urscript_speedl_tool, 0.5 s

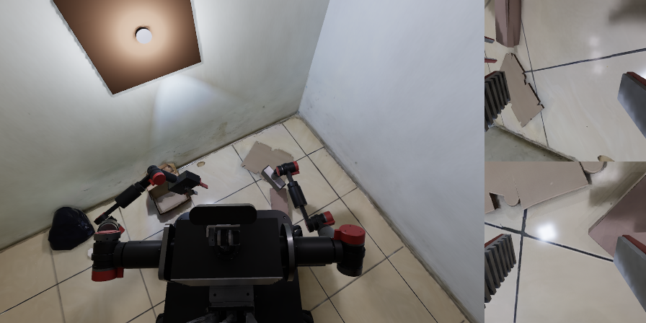R 158 1378 604, -6 98 21, 65 20 -73, 63. L -224 1260 514, 62 79 1, -77 60 -22, 70. Camera 1490, 0 88 48, 100 0 0

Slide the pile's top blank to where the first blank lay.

speedl(in_tool([0.109, -0.085, 0.012, 0.21, 0.19, -0.85]), a=5) # right
rq_move(23) # right
speedl(in_tool([0.000, 0.000, 0.000, 0.00, 0.00, 0.00]), a=5) # left
rq_move(0) # left
